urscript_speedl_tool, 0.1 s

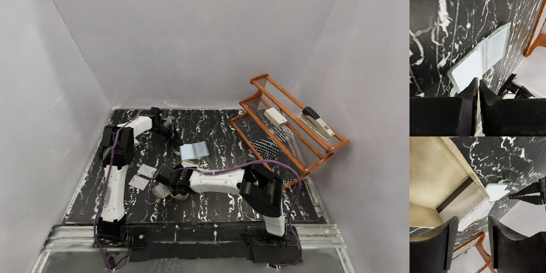R -98 730 360, -26 81 53, -57 -57 59, 43. L -122 768 559, 76 64 10, 63 -77 9, 0. Camera 812, 1 79 62, 100 -1 0

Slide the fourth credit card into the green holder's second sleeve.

speedl(in_tool([-0.004, -0.003, 0.000, 0.02, 0.01, -0.04]), a=5) # right
rq_move(135) # right
speedl(in_tool([0.000, 0.000, 0.000, 0.00, 0.00, 0.00]), a=5) # left
rq_move(255) # left
